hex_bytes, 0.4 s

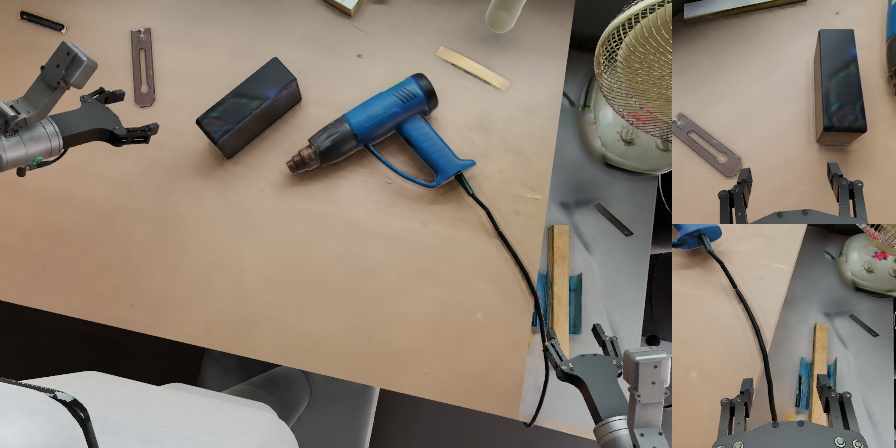R 313 785 -5, -6 59 80, 100 -1 8, 60. L -345 717 330, 48 70 53, 73 2 -69, 72. Camera 857, -5 98 21, 100 5 0

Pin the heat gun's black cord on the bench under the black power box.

5F47E76C87B97DA83245B8F593992C7AE7AA839000
